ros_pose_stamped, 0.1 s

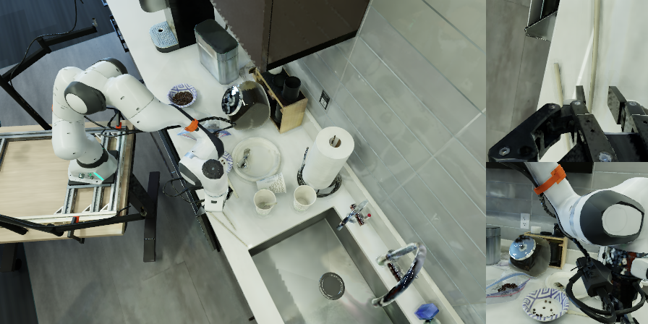R 549 -259 47, -1 -1 -100, 80 59 -2, 30. Camera 625 -707 1307, 2 46 -89, 100 -6 0
pose: {position: {x: 0.5489, y: -0.2590, z: 0.0469}, orientation: {x: -0.451, y: -0.893, z: 0.008, w: 0.004}}
gripper: {position: 0.0301}

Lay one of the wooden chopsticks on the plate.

pose: {position: {x: 0.5541, y: -0.2611, z: 0.0269}, orientation: {x: -0.444, y: -0.896, z: -0.001, w: -0.001}}
gripper: {position: 0.0295}
